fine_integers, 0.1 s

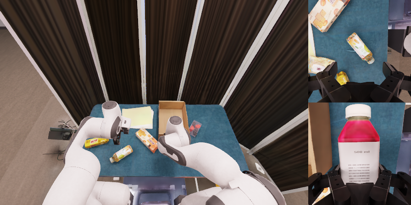R 348 -87 190, 0 0 -100, -100 -8 0, 59. L 324 251 306, -3 1 -100, -100 -1 3, 85. Camera -73 11 1156, 64 3 -76, 7 -100 2
34788,-8707,18975,23083,-21291,-26,5869,32374,25076,30586,22195,-22010,-447,8494

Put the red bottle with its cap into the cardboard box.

38045,-9501,18846,24424,-19740,-27,1879,32373,25076,30586,22195,-22010,-448,8494
